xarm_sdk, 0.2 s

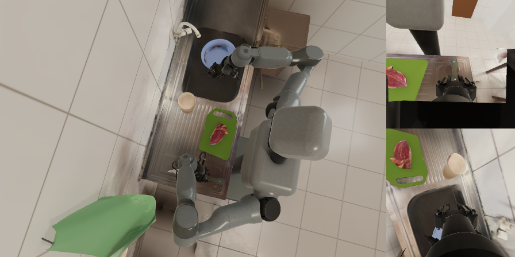R 361 -431 292, 42 2 -91, 88 -26 40, 31. L 224 158 179, -50 13 -86, 4 99 13, 30. Camera 315 160 1578, 5 -19 -98, -97 -25 0
right.set_servo_cartesian([361.0, -431.4, 292.1, 156.0, -7.1, 76.9])
right.set_gripper_position(299)
left.set_servo_cartesian([223.6, 157.7, 178.5, 171.1, -29.9, -177.7])
left.set_gripper_position(283)

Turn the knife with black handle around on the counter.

right.set_servo_cartesian([361.2, -431.3, 292.1, 156.0, -7.1, 76.8])
right.set_gripper_position(306)
left.set_servo_cartesian([223.4, 151.6, 175.3, 171.2, -29.8, -177.7])
left.set_gripper_position(0)
